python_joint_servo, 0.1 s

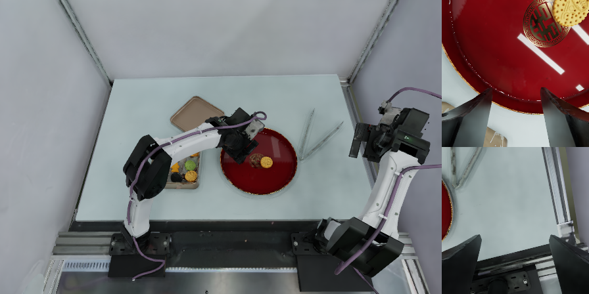R joints -33 65 69 -61 -10 -15, 225 -425 229, 55 -15 -82, -26 -97 0, 85. L joints -47 117 90 -38 2 2, 311 -29 83, 27 -34 -90, -76 -65 1, 60. Camera -175 0 967, 51 3 -86, 1 -100 -3
right.servo_j([-0.573, 1.130, 1.209, -1.066, -0.172, -0.255])
right.gripper.move(0.085)
left.servo_j([-0.826, 2.034, 1.576, -0.672, 0.033, 0.039])
left.gripper.move(0.060)

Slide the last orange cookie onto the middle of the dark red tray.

left.servo_j([-0.883, 2.181, 1.771, -0.744, -0.019, -0.048])
left.gripper.move(0.059)
